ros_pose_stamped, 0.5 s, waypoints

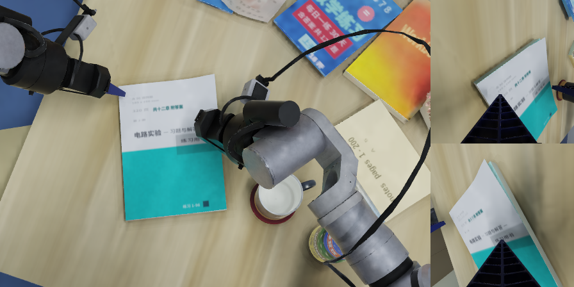R 396 70 52, 19 50 -84, -13 -84 -53, 0. L 426 245 54, 24 -56 -79, -5 -82 57, 0. Camera 179 -21 1010, 21 7 -98, 30 -95 0
right_pose: {position: {x: 0.3964, y: 0.0705, z: 0.0516}, orientation: {x: -0.956, y: 0.089, z: -0.074, w: 0.271}}
right_gripper: {position: 0.0000}
left_pose: {position: {x: 0.4258, y: 0.2448, z: 0.0540}, orientation: {x: 0.946, y: 0.011, z: 0.124, w: 0.300}}
left_gripper: {position: 0.0000}

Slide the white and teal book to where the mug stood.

right_pose: {position: {x: 0.4515, y: 0.0598, z: 0.0505}, orientation: {x: -0.941, y: 0.164, z: -0.078, w: 0.287}}
left_pose: {position: {x: 0.4009, y: 0.2582, z: 0.0501}, orientation: {x: 0.942, y: -0.027, z: 0.137, w: 0.306}}
